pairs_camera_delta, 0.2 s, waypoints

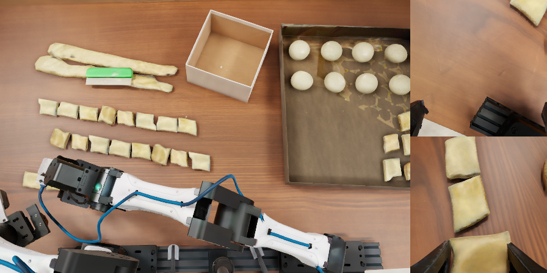R -338 115 878, -61 6 79, 28 -92 28, 44. L -402 211 766, -8 13 99, 86 -50 13, 94. Camera 919, -1 -29 -96

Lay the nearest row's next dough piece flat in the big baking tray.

R: position x=-2 y=-8 z=-25 rotation rx=+0.5 ry=-1.9 rz=+0.6 grip=-2 | L: rotation rx=+0.0 ry=+0.1 rz=+0.0
